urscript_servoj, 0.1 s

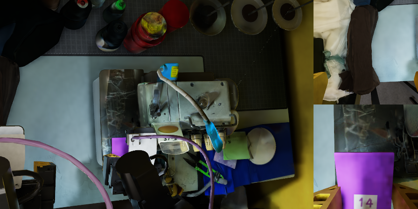R joints 30 77 54 -42 14 26, 285 -39 123, 48 -1 -88, 2 -100 2, 47. L joints 13 77 97 -82 6 10, 278 205 301, 46 0 -89, 2 -100 1, 93. Camera 306 215 951, 10 -36 -93, -2 -93 36
servoj([0.5263, 1.3377, 0.9412, -0.7388, 0.2515, 0.4493]) # right
rq_move(127) # right
servoj([0.2262, 1.3483, 1.6848, -1.4362, 0.1080, 0.1794]) # left
rq_move(0) # left

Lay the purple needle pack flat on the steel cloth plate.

servoj([0.4961, 1.3946, 0.9403, -0.6488, 0.2194, 0.4024]) # right
rq_move(139) # right
